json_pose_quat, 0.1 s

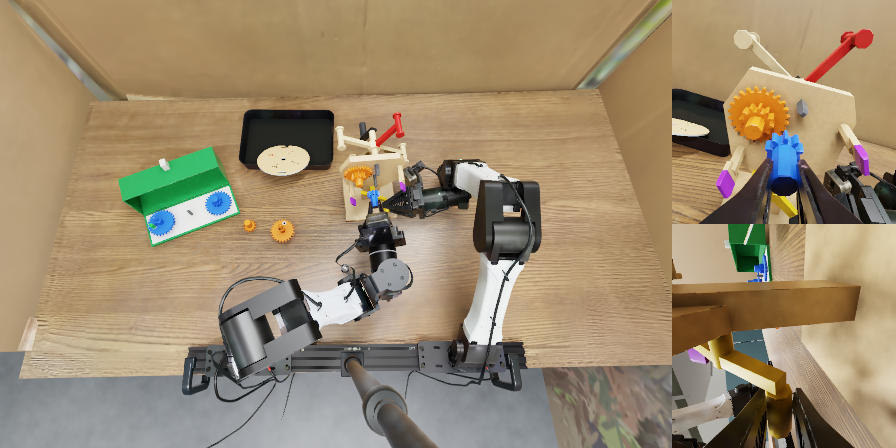R 367 -94 64, -7 97 -23, 1 -23 -97, 15. L 311 -48 197, 100 9 0, 9 -97 25, 15. Camera 33 34 893, 33 1 -94, -1 -100 -1
{"right": {"position": [0.367, -0.094, 0.064], "rotation": [0.621, -0.783, -0.027, 0.023], "gripper": 0.015}, "left": {"position": [0.311, -0.048, 0.197], "rotation": [0.056, 0.698, 0.119, 0.704], "gripper": 0.015}}

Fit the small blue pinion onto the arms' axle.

{"right": {"rotation": [0.621, -0.783, -0.026, 0.024], "gripper": 0.000}, "left": {"position": [0.321, -0.059, 0.208], "rotation": [0.064, 0.694, 0.119, 0.708], "gripper": 0.000}}
